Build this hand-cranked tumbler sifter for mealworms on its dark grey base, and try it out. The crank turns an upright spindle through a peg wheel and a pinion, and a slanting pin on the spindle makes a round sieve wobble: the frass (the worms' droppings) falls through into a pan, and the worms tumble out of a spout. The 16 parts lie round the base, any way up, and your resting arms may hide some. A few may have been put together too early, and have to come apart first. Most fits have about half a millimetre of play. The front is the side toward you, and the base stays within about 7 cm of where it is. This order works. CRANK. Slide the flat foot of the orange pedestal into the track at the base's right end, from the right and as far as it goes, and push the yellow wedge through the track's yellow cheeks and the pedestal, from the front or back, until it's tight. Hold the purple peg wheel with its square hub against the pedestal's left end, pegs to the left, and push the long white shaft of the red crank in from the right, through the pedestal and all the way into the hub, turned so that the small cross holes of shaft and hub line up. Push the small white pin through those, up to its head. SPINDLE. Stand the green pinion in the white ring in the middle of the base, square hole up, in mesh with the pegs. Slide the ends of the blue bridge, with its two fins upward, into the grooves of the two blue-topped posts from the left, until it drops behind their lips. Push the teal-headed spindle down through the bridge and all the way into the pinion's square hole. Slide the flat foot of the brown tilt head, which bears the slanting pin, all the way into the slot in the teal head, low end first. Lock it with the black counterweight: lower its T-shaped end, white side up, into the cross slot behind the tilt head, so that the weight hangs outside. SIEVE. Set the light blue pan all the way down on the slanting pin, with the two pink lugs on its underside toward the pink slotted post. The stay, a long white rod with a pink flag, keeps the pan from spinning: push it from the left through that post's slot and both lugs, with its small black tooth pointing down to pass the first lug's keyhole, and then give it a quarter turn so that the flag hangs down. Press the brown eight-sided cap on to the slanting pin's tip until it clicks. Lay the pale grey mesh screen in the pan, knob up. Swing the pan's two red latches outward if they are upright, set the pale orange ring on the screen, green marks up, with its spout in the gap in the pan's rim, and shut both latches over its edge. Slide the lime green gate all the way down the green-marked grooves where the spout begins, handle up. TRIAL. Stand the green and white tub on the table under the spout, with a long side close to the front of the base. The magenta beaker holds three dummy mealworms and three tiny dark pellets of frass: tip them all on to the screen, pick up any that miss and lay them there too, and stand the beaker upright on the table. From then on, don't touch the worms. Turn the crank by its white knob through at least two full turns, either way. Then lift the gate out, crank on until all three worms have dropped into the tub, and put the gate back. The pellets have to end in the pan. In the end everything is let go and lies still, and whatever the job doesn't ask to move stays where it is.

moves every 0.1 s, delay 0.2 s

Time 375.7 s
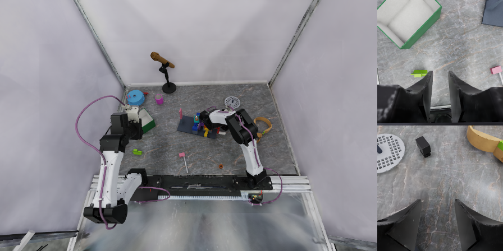C560 R563735388582533546547504412052 L429687351510569571599500487022

R517497503476504511500
R523499500472503512500
R528501497469503512500
R526502495468501514500
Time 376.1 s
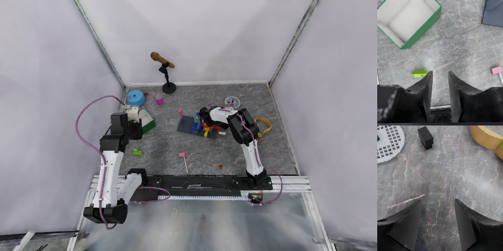C560 R562734389579544541549494413052 L429687351510569571599500487022

R522501495469498515500
R519501494470496517500
R518499494471495518500
R517497495473493520500
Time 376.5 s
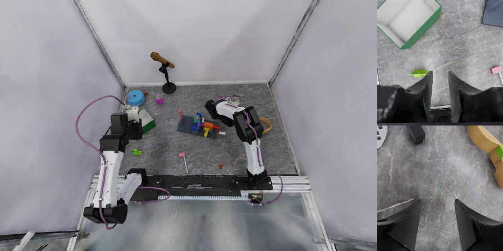C560 R567735388574561528550477417052 L429687351510569571599500487022

R516496496474492521500
R515496496476490522500
R513495498478488523500
R512494499480487524500
